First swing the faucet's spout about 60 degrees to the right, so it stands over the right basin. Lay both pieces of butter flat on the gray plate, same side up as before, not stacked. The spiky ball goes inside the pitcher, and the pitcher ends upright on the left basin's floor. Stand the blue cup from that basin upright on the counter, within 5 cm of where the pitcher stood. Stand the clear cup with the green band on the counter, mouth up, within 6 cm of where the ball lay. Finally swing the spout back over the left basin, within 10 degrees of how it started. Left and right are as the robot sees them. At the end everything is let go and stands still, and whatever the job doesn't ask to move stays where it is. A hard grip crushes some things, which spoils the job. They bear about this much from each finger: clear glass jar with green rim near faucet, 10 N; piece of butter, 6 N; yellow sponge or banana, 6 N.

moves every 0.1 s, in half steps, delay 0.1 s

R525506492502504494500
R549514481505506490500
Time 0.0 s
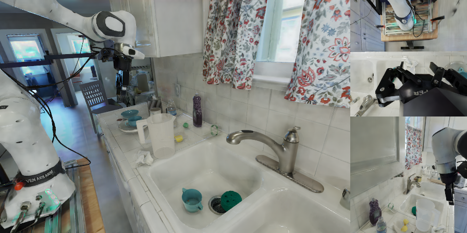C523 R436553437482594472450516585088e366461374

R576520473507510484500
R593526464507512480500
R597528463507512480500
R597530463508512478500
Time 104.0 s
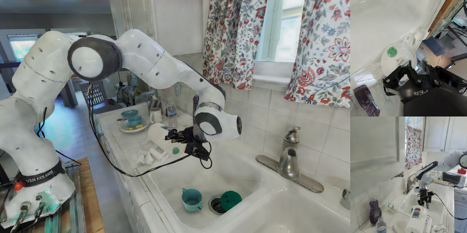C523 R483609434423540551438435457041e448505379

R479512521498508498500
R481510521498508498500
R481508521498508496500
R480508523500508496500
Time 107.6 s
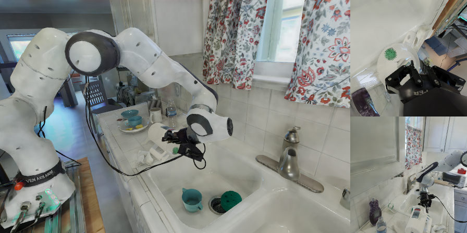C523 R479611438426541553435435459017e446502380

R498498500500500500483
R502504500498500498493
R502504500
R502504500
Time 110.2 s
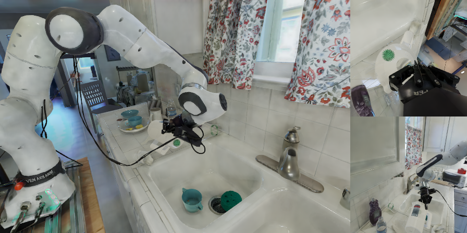C523 R478600439430554547430437467004e436489383

hold
hold
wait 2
R504502502
R504502502
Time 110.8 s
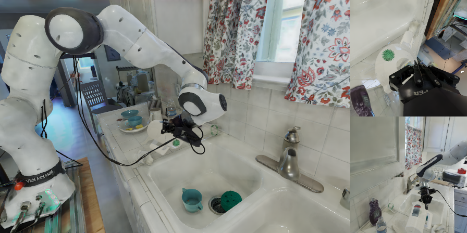C523 R477600439429553546431436467004e436488383

R504502502
R512496497496498494497
R523490490491494485497
R538480479484490475497
R546468471476486464497
R554460470469484456497
R554456468465484451497
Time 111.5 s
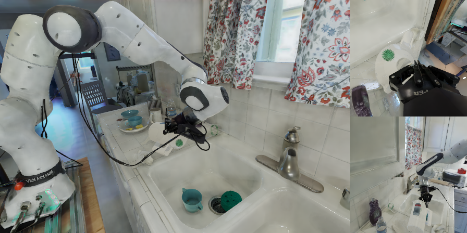C523 R482598434432564537426442466004e434486384

R554454468465486449497
R552456468465486449497
R551460463467486450497
R547462461467486450497
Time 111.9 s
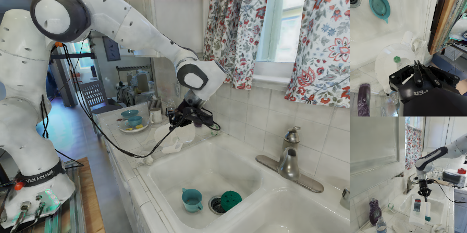C523 R490592429444580521419452466004e427480386

R545464463467486450497
R545464463467486450497
R544472469469486450497
R546480473470486448497
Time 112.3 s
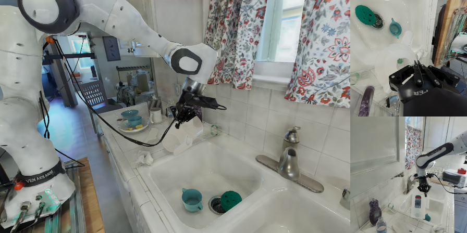C523 R498587423464593499413466465004e419475388

R550498479472486448497
R551510486472486448497
R554534498473484450497
R556554508473484450497
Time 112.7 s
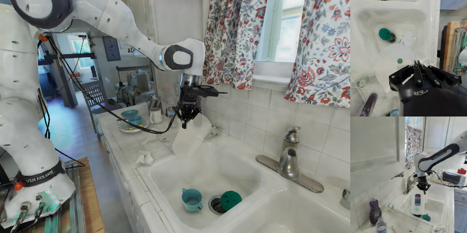C523 R507588419487597481410480461004e415473390

R539544513483488463497
R539556521486490467497
R542564525488492469497
R550576528488490467497
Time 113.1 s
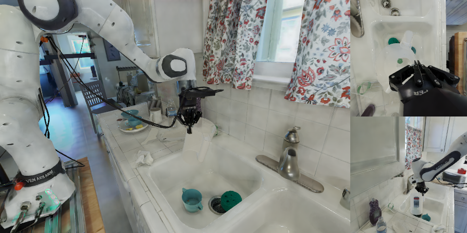C523 R511595419502595470410489457004e416474392

R548588531488490469497
R542596533492490473497
R538594533494492476497
R536594531496494478497
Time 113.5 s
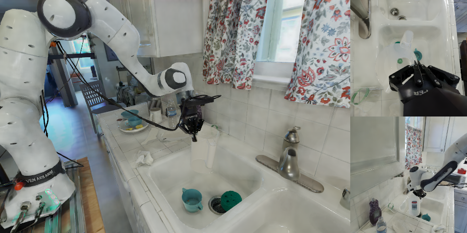C523 R516608421515592463412495453004e422479397

R534592528497496480497
R534584528499496484497
R530582528503496486497
R528576526503496488497
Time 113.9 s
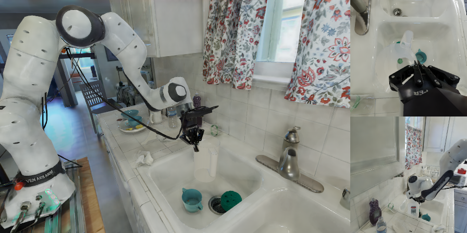C523 R518623421521589459413498452004e428487403

R526568526505498490497
R522554524505498490497
R522544526507498490497
R520536525507498490497
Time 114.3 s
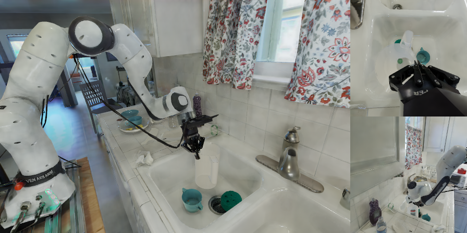C523 R519632421522588459413498451004e431492406

R518528525507498492497
R516524525505498492497
R516520523505498492497
R516520523507498490497
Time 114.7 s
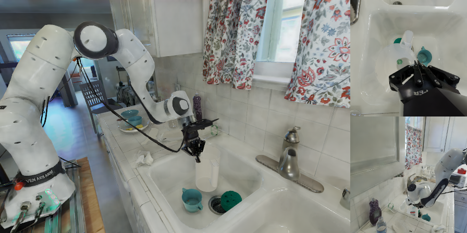C523 R519637422522588458413498451004e433495407

R516520523507498490497
R514520523507498492497
R514514523507498492497
R514508523507498492497
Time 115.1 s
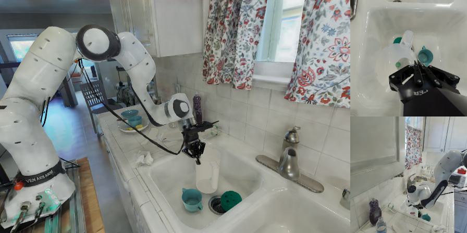C523 R519640422522588459413499451004e434497408

R514502523507498492497
R514500523507498492497
R514498523507498492497
R511500519505498492497
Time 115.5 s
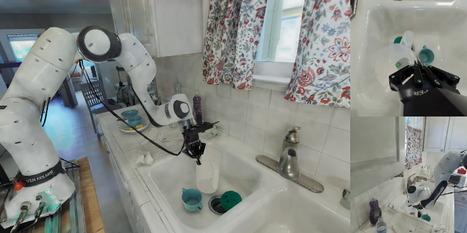C523 R520640423523589460413501451004e434498409

R505500512
R502502506
hold
hold
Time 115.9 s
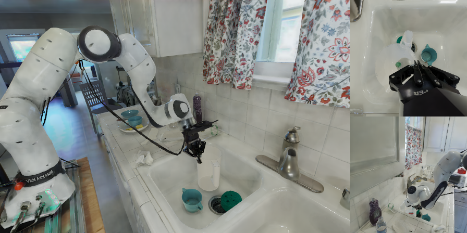C523 R521640425526588461413503450004e434498410

hold
hold
hold
hold
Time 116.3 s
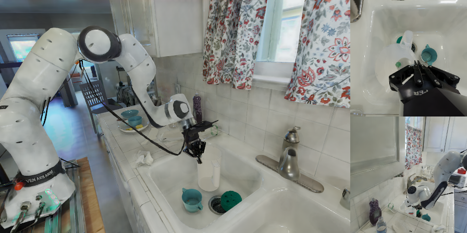C523 R521640425526588461413504450004e434498410

hold
R498504500
R498510500
R498512500
R500516500
R500518498
R502514498
R504516498
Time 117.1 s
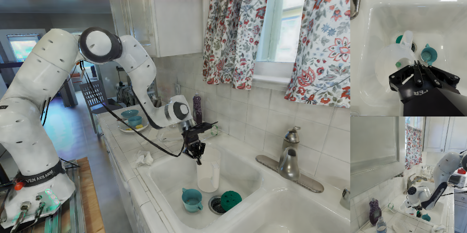C523 R521643424526589461413503450004e435499410

R506518500
R500500500
hold
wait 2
R500500500500500500533
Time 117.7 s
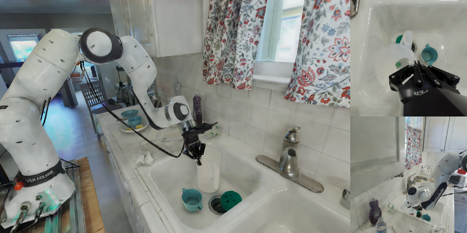C523 R521643424526589461413504450004e435499410

R500500500500500500533
R500500500500500500531
R500500500500500500521
R498500500500500500511
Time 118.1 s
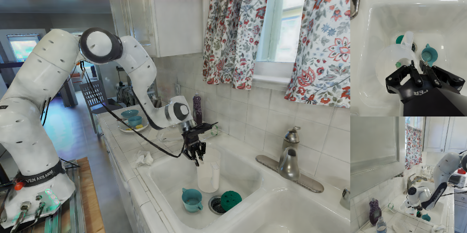C523 R521643424526588461413504450034e435499410

hold
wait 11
R491478509
R485454519
R471434520504494502500
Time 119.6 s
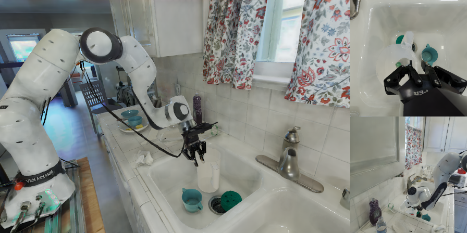C523 R521642425527588462414504450036e434498410

R457418513508490507500
R447446478513480511500
R446480446519472515500
R452504437519474515500
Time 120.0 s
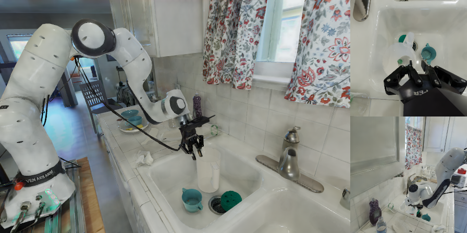C523 R517634427528591468417506444036e431492407

R457524423519470515500
R459532425521466515500
R464528439517470513500
R464528437519468513500
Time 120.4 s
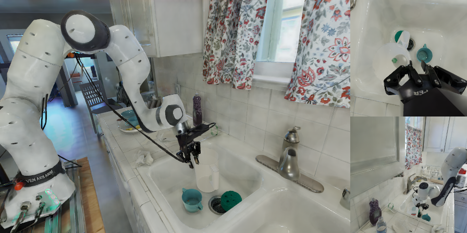C523 R512640415525595481425507434036e433489398

R464530437519464513500
R469526450517468511500
R470532442519466513500
R472538440521464514500
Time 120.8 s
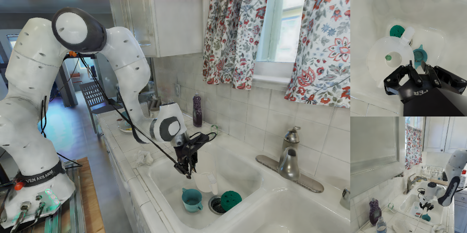C523 R508644405521597492434509425036e436490387

R477536450521468512500
R481536451521470510500
R485534459520472507500
R486532469518474507500
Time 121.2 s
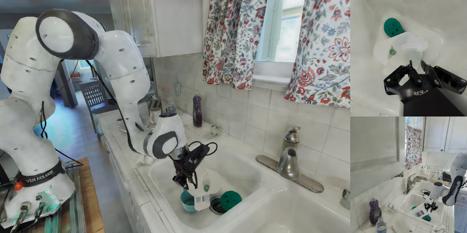C523 R504650395516599504445512418036e439492372

R490526475518478507500
R495520488514482505500
R499516488512486505500
R499514490508486505500
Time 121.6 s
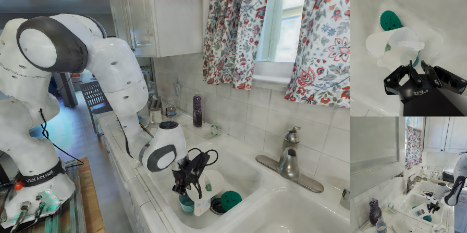C523 R501653391512599512451516414036e440496360

R501512490508488505500
R501512488506488504500
R501514484506490504500
R501514482504490504500
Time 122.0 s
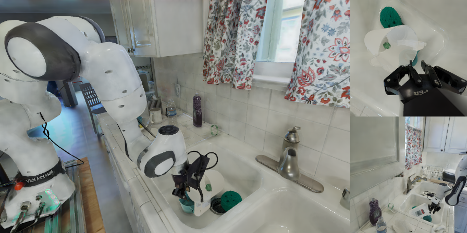C523 R500654390511598516455519413036e440498353

R503514484504490506500
R505510490502492504500e497518462
R508506495502494504500
R512504497500494502500
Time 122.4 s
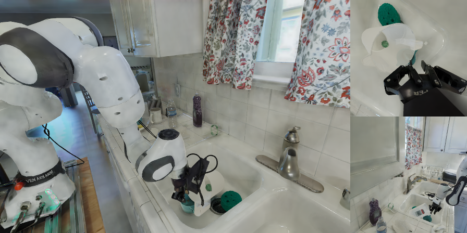C523 R499655388510598518457520412036e440499350

R512504497
R512504495
R512504495
R508504497
